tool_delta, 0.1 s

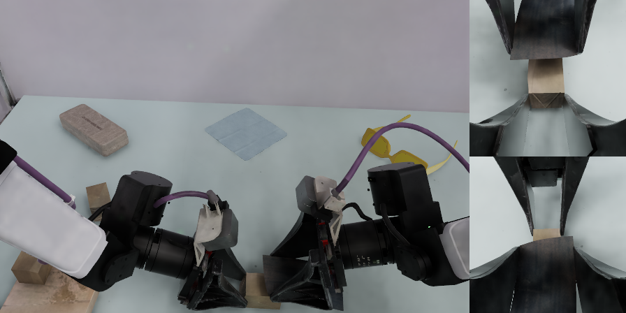R 67 498 314, -95 30 3, 5 5 100, 61. L 15 537 316, 94 34 -5, -5 -1 -100, 38. Camera 565, 1 67 75, 100 -1 0

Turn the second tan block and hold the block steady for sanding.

R495503503498499500482 L499496498501502500462
